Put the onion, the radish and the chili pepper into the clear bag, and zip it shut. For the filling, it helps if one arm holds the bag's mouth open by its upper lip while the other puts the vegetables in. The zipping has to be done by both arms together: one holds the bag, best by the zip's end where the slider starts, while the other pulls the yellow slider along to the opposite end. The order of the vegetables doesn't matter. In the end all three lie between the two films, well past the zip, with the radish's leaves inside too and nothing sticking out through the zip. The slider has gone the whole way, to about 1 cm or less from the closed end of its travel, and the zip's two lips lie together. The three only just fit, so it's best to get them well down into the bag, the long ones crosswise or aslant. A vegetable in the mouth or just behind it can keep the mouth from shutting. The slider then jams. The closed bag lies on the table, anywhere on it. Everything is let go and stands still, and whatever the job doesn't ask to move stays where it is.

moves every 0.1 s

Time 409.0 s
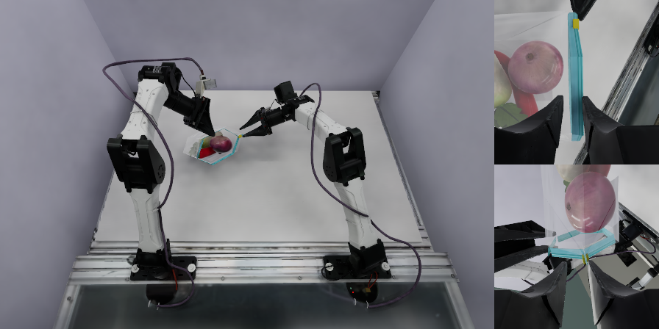C560 R496674384407534482537572442025 L474664376576564498550439439022

R495509499
R497506499
R498505499
R499504499
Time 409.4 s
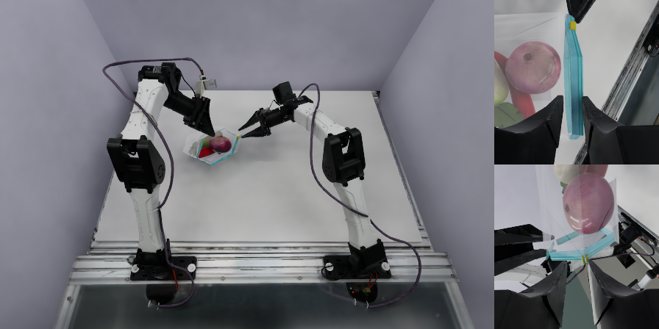C560 R496675384408535483538572442025 L474664376576564498550439439022

R499504500
R500503500
R501502500
R502500500
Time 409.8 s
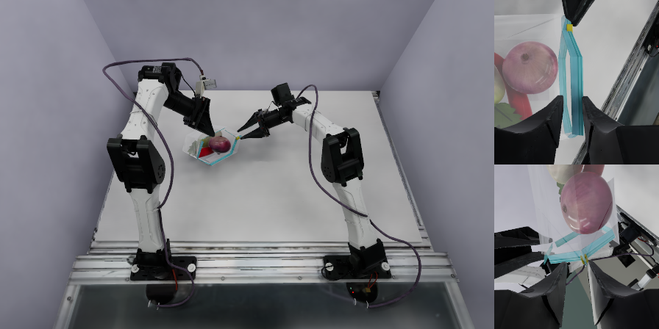C560 R495676384408535482539572442025 L474664376576565498551438440022

R503499501
R503499501
R503499501
R503499501
R503499501
R502499501
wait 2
R504497499
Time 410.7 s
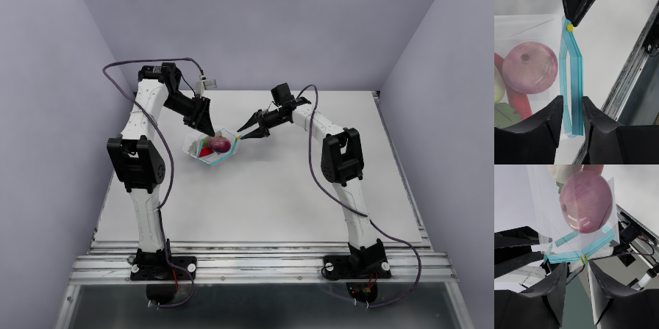C560 R495676384408535481539571441025 L474664376576565498551438440022

R508495499
R507495499
R509494500501500500504
R511492500
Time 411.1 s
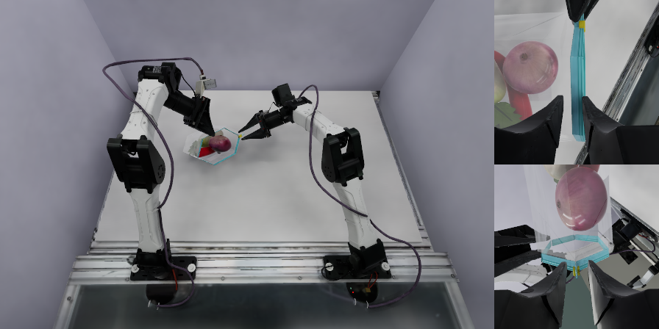C560 R496676383408535480539569440027 L474664376576564499551439439022

R511491500
R512489500503500501505
R512487500504500501505
R511485499504499501500
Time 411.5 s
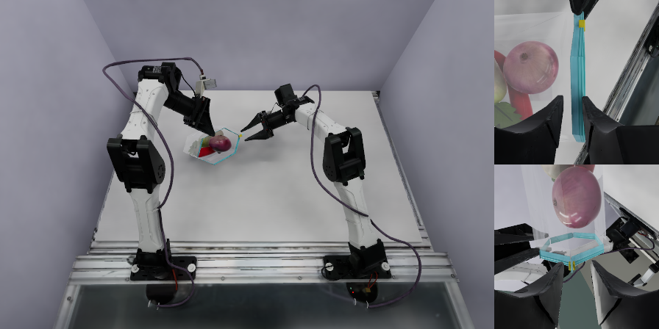C560 R498676383408535480539568439033 L474664376576564499551439439022

R509485499504499501500
R506484499504500501500
R504484501505500502500
R503485501505500502500
